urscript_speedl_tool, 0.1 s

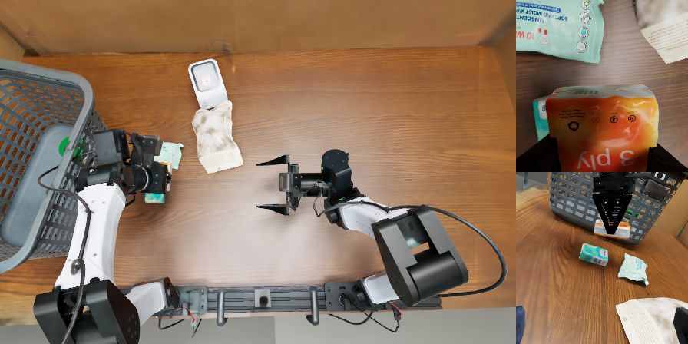R 7 759 212, -99 13 4, 0 -30 95, 97. L -253 782 245, 14 93 34, 99 -11 -10, 44. Camera 902, 0 95 31, 100 0 0

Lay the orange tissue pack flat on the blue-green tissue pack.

speedl(in_tool([-0.071, -0.076, -0.044, 0.03, -0.09, 0.59]), a=5) # right
rq_move(4) # right
speedl(in_tool([-0.081, -0.041, 0.071, 0.13, -0.59, -0.16]), a=5) # left
rq_move(152) # left
